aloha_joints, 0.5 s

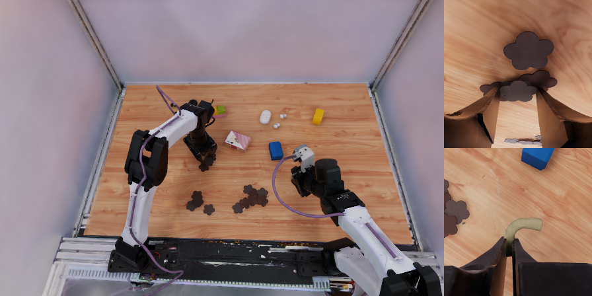R joints 15 53 25 -11 -14 -12, 254 -206 94, 67 42 -61, 54 -84 2, 9. L joints -24 133 106 -62 -1 -59, 382 107 17, 2 1 -100, 58 -81 0, 40. Camera -144 -19 973, 51 6 -86, 2 -100 -5
[-0.415, 2.317, 1.844, -1.080, -0.024, -1.035, 0.44, 0.261, 0.919, 0.431, -0.184, -0.244, -0.209, 0.10]

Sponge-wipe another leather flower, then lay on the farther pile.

[-0.416, 2.310, 1.841, -1.078, -0.028, -1.044, 0.57, 0.261, 0.922, 0.431, -0.183, -0.244, -0.209, 0.00]
